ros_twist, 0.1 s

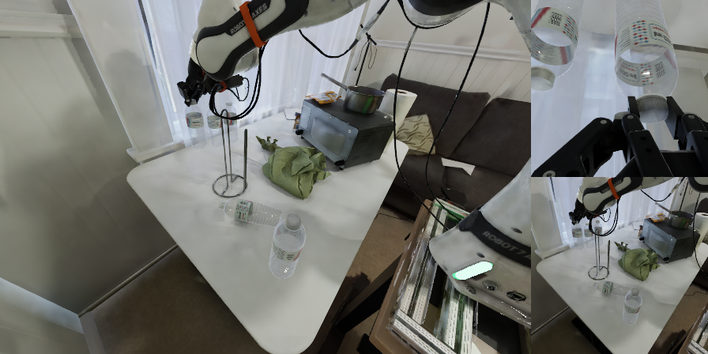R 864 215 236, 55 13 -83, -24 97 0, 29. Camera 199 505 457, 53 -57 -63, -70 -72 6

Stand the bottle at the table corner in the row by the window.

twist: {linear: {x: 0.047, y: -0.062, z: -0.088}, angular: {x: 0.01, y: 0.00, z: 0.05}}
gripper: {position: 0.000}
